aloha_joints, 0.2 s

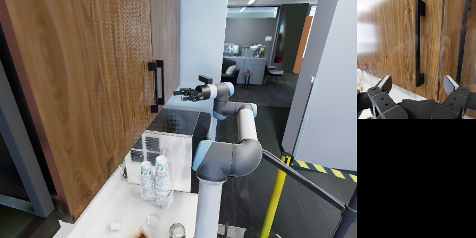R joints -266 -69 62 -173 38 0, 356 -370 723, 75 67 0, 67 -75 0, 85. Camera 88 483 1016, 27 -87 -42, -95 -30 0
[-4.641, -1.200, 1.077, -3.015, 0.657, -0.002, 1.00]

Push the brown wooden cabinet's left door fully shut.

done
